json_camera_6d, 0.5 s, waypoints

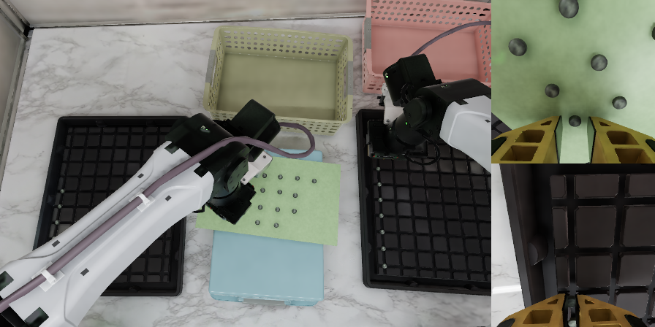R 275 -26 696, 2 22 98, 100 5 -3, 7. L -36 66 605, 1 32 95, 78 59 -21, 18. Camera 694, -1 -32 -95
{"right": {"position": [0.275, -0.026, 0.696], "rotation": [0.054, -0.975, 0.217, 0.998, 0.048, -0.034], "gripper": 0.007}, "left": {"position": [-0.036, 0.066, 0.605], "rotation": [0.625, -0.741, 0.246, 0.781, 0.590, -0.205], "gripper": 0.018}}

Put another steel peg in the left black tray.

{"right": {"position": [0.276, -0.025, 0.701], "rotation": [0.048, -0.973, 0.225, 0.999, 0.041, -0.033], "gripper": 0.003}, "left": {"position": [-0.036, 0.066, 0.605], "rotation": [0.623, -0.742, 0.247, 0.782, 0.589, -0.205], "gripper": 0.018}}
